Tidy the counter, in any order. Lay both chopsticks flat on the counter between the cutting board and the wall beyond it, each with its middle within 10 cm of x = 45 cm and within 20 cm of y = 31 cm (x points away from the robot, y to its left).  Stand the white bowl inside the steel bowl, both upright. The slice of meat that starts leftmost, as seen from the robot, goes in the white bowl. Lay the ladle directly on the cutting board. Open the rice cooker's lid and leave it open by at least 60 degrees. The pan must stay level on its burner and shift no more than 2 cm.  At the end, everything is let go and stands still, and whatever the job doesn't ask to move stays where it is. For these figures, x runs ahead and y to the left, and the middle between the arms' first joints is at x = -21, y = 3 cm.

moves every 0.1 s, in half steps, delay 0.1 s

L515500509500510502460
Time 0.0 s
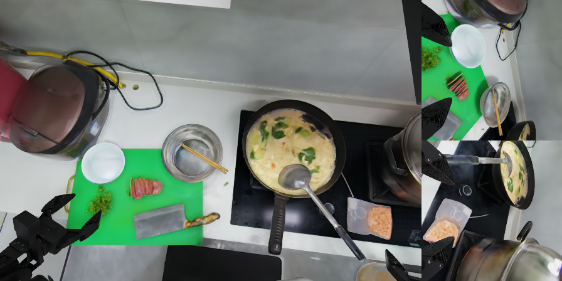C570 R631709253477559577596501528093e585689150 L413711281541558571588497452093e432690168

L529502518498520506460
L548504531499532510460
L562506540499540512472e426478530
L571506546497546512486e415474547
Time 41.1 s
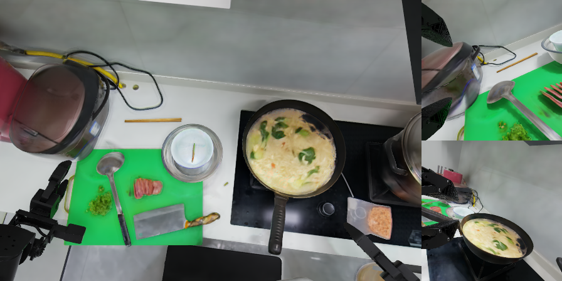C570 R584682262444528578544590500035e609658134 L390713306508549587462582458092e384609203

L474490506533474480500
L477496511533474480500
L483510523533474480500
L488520531533474480500
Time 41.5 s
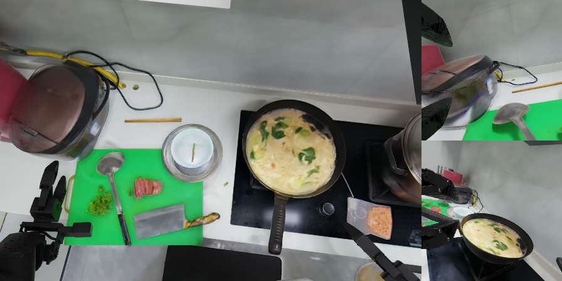C570 R584682262444528578544590500035e609658134 L384709308495524597482595475092e383619205

L494528536531478480500
L494530536529478484500
L498524530521484489500
L503520524514490491500
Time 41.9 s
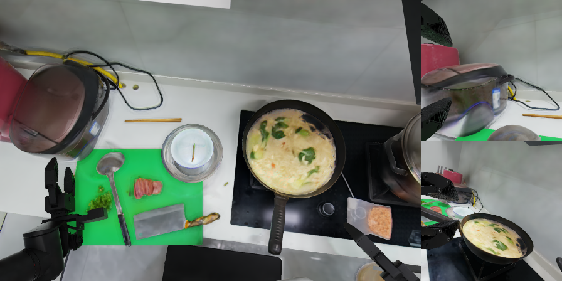C570 R584682262444528578544590500035e609658134 L382714314480504598497600496092e383634216

L497510512508494496500
L502504506
hold
hold
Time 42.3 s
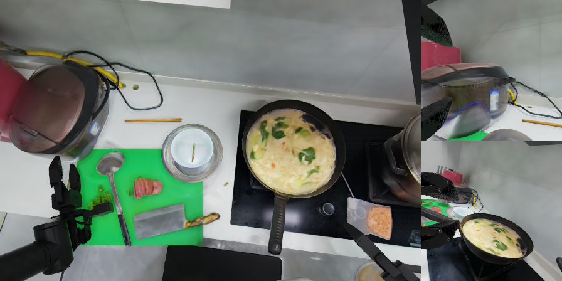C570 R584682262444528578544590500035e609658134 L382716316477500597500600500092e384640220

hold
L495502518
L490502535
L491500543
L491496543
L496496526
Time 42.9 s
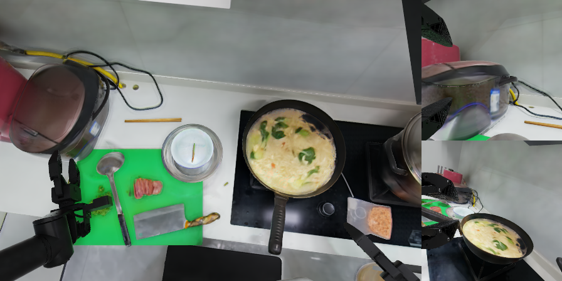C570 R584682262444528578544590500035e609658134 L380717322476500597500600500092e385641222

L499496512
L502498504
hold
hold
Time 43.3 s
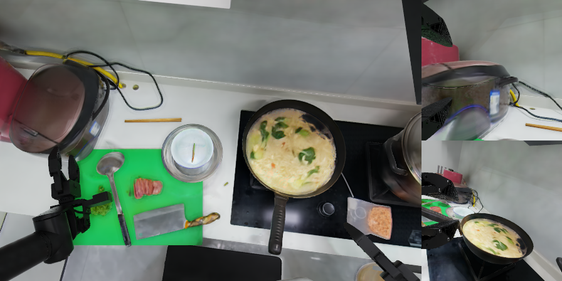C570 R584682262444528578544590500035e609658134 L380716324476500597500600500092e385642223

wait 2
L500496502
L500496504
L498494504
L498496502
L498496502
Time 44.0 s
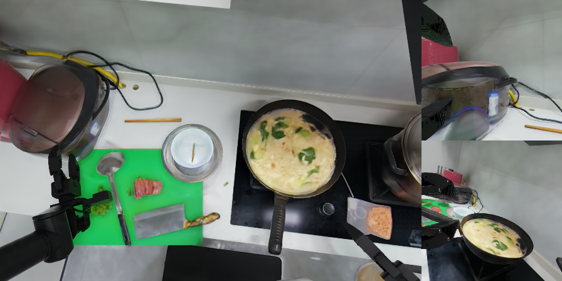C570 R584682262444528578544590500035e609658134 L380715325477500597500600500092e385641223

L498492502
L498488504
L498488504
L498490504
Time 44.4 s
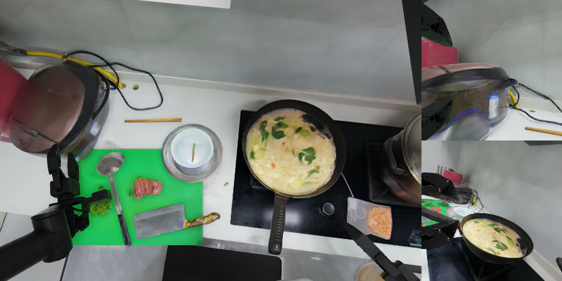C570 R584682262444528578544590500035e609658134 L380714325477500597500600500092e385640222

L498490502
L498488502
L498484504
L498480504
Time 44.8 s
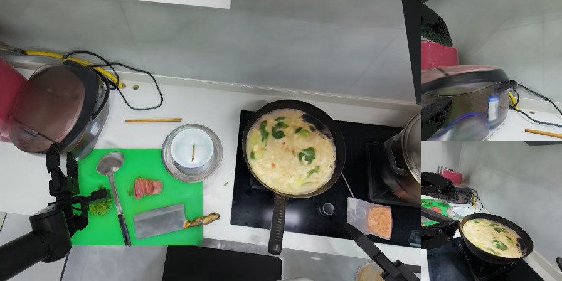C570 R584682262444528578544590500035e609658134 L380713326477500597500600500092e384639221

L496476504
L496474506
L496470508
L497468510
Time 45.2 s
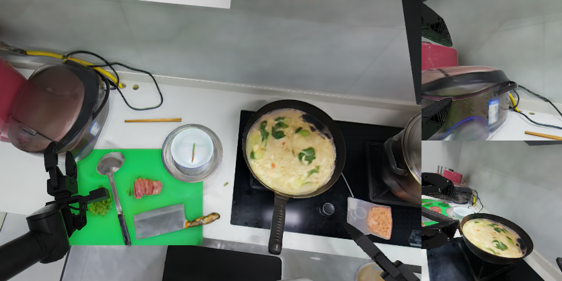C570 R584682262444528578544590500035e609658134 L379710326477501597500600499093e384637220

L497466512
L497466510
L498476508
L498486506
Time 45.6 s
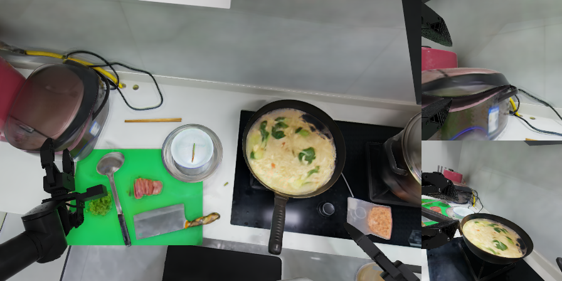C570 R584682262444528578544590500035e609658134 L379706327477501597500600499093e383635218

L498492506
L498492506
L500500500500500500500
L500500500
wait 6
L493480516502502500500
L488462533502504500500
L484422535504508502500
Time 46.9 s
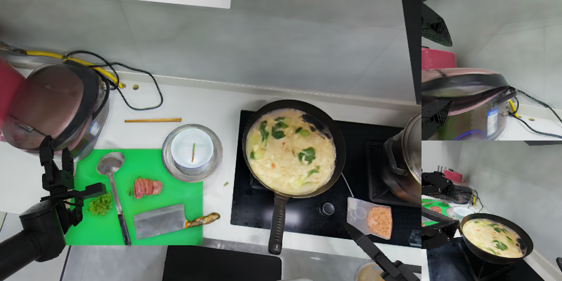C570 R584682262444528578544590500035e609658134 L379704330478502598501600498093e383634217

L486394533506510502500
L490378533506510502500
L494376534504512502500
L497374544504514500500
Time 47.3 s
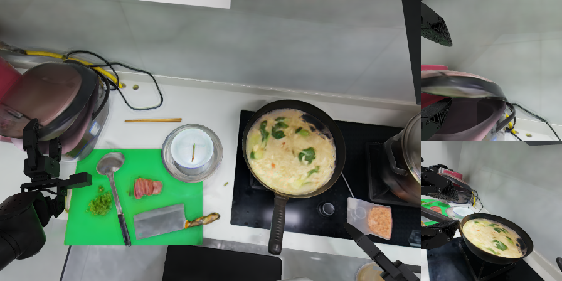C570 R584682262444528578544590500035e609658134 L377686336486502599500600498093e382627211

L497378550504512500500
L497384558506512502500
L498390566506512502500e501486512
L496398574504512502500e502498528
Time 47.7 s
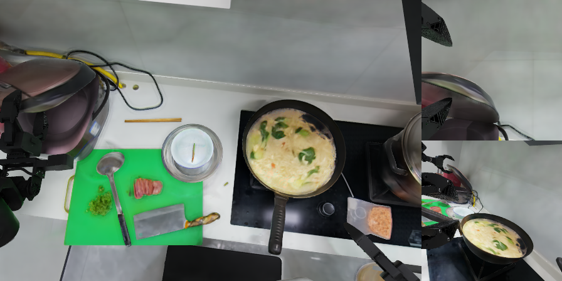C570 R584682262444528578544590500035e609658134 L378664347496501600501600499093e382622207

L499404580502512502500
L499418582504510500500
L499426582506510500500
L498442572504508500500
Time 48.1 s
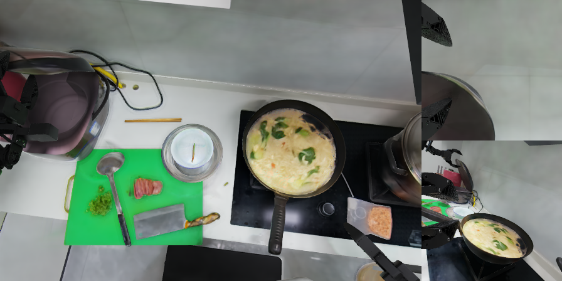C570 R584682262444528578544590500035e609658134 L380648363506501600500600499093e382625215

L498452562502506498500
L499462552502504498500
L497468544502504500500
L497482524
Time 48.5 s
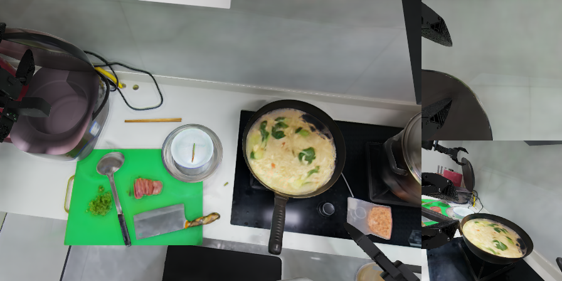C570 R584682262444528578544590500035e609658134 L380640375511500599500600500093e384631225

L494490508
hold
hold
hold
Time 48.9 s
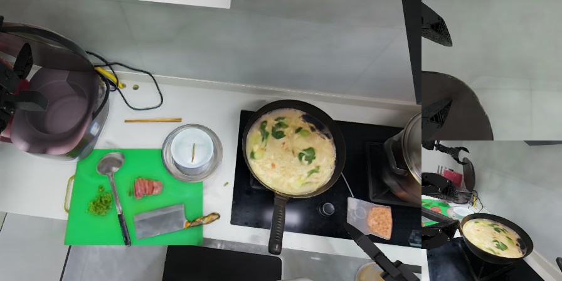C570 R584682262444528578544590500035e609658134 L380638377512500599500600500093e385631225

hold
L502512474
L505526450496500500500
L503554416488500501500
L508564393486500501500
L507572379486500503500
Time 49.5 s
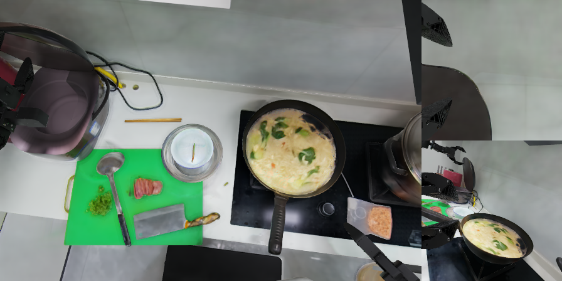C570 R584682262444528578544590500035e609658134 L381644362511503599500600497093e383624215

L509574375486500503500
L505574380484500501500
L505570385484500501500e519432441
L503554414488500501500e518444461
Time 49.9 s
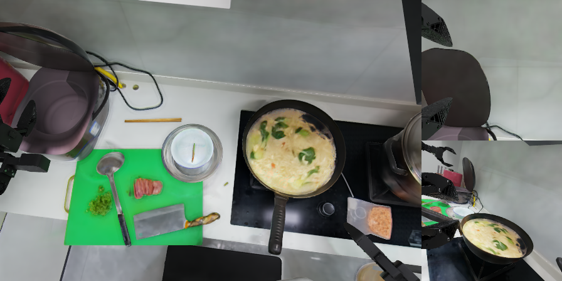C570 R584682262444528578544590500035e609658134 L382655341512510599499600490093e383613200

L504544438490500501500
L502524468
L499512486
L500506496
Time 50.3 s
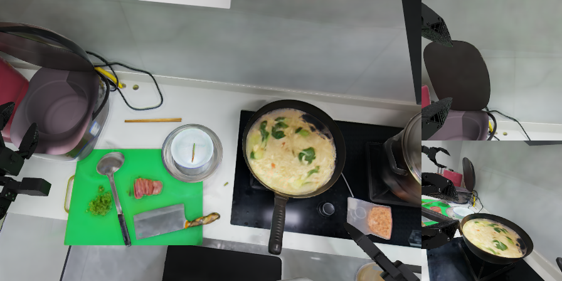C570 R584682262444528578544590500035e609658134 L383661331512514598499599486093e386607195

L500506496
L500506496
L500506498
hold
hold
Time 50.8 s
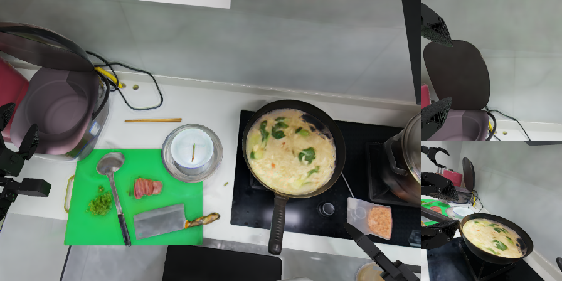C570 R584682262444528578544590500035e609658134 L383661331512515598499599485093e386607195

hold
hold
hold
hold
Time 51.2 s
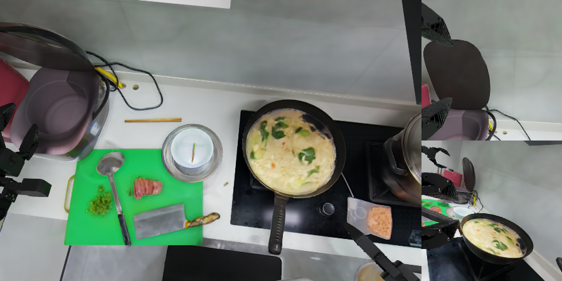C570 R584682262444528578544590500035e609658134 L383661331512515598499599485093e386607195

hold
hold
hold
hold
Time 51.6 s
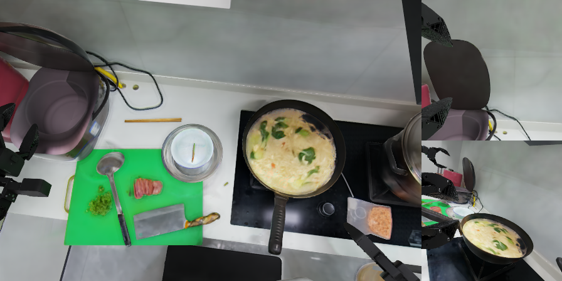C570 R584682262444528578544590500035e609658134 L383661331512515598499599485093e386607195

hold
hold
hold
hold
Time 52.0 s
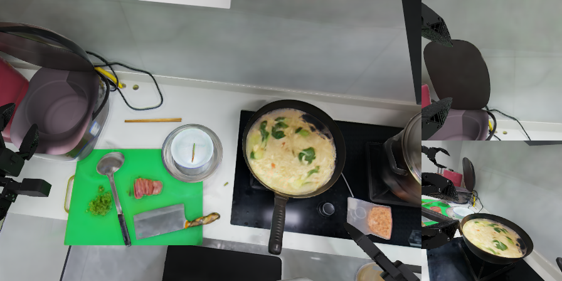C570 R584682262444528578544590500035e609658134 L383661331512515598499599485093e386607195

done
